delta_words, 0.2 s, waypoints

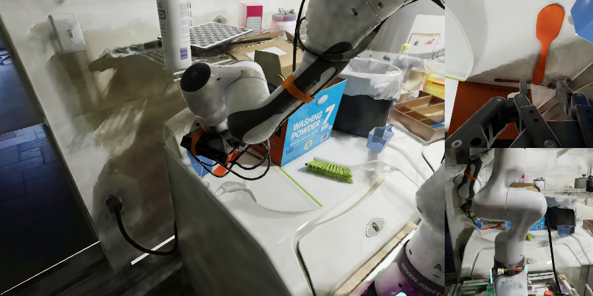R 26 470 670, 24 84 49, -85 -7 53, 35. Camera 559, 0 58 82, 100 0 0

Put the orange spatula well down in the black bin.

R left 6 down 10 away 9 tipright 1 open 1
